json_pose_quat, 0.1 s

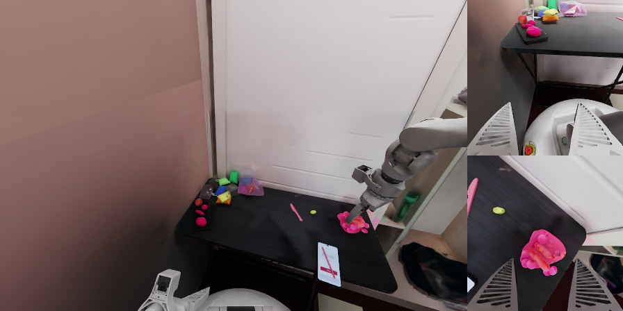R 394 -472 74, 25 -9 -96, 34 -92 18, 108. L 188 168 -22, 69 -15 -71, -21 -98 0, 119. Base. Camera -121 24 645, 86 0 -50, -1 -100 0
{"right": {"position": [0.394, -0.472, 0.074], "rotation": [0.068, 0.974, 0.185, 0.115], "gripper": 0.108}, "left": {"position": [0.188, 0.168, -0.022], "rotation": [0.040, 0.919, -0.098, 0.379], "gripper": 0.119}, "base": [0.000, 0.000, 0.000]}

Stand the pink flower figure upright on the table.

{"right": {"position": [0.399, -0.470, 0.049], "rotation": [0.069, 0.973, 0.187, 0.117], "gripper": 0.109}}
